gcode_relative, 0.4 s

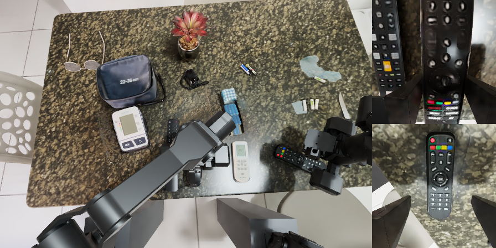R 240 -351 95, -2 1 -100, 90 -43 -2, 69. L 243 -14 44, -2 0 -100, 0 -100 0, 39. Camera 178 -3 655, 28 2 -96, 0 -100 -2

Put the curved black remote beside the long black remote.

T1 G91 G1 X0.0 Y0.0 Z0.0 A0.0 B0.0 C0.0 S70.8
T2 G91 G1 X0.4 Y0.5 Z-15.8 A0.0 B0.0 C0.0 S23.6
